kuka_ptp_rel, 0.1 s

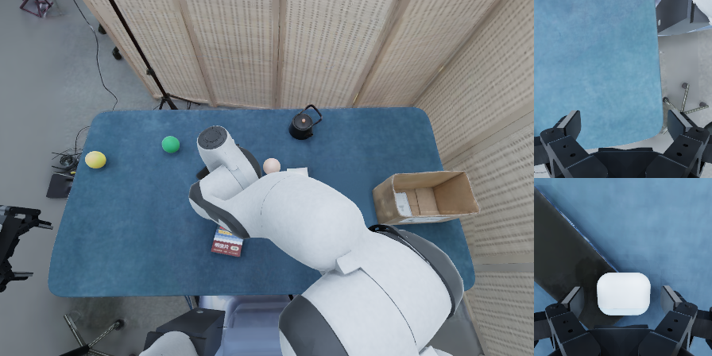R joints 26 42 13 -98 -13 138 -10, 528 158 32, -1 -1 -100, 19 -98 1, 76. L joints 15 -43 23 -150 16 109 72, 253 476 326, 0 0 -100, -100 1 0, 85. Camera 263 8 833, 36 4 -93, 11 -99 0

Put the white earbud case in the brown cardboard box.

R: PTP_REL {A1 -0.03, A2 -0.05, A3 0.02, A4 -0.05, A5 -0.02, A6 0.04, A7 0.01}
R: GRIP(76.2)
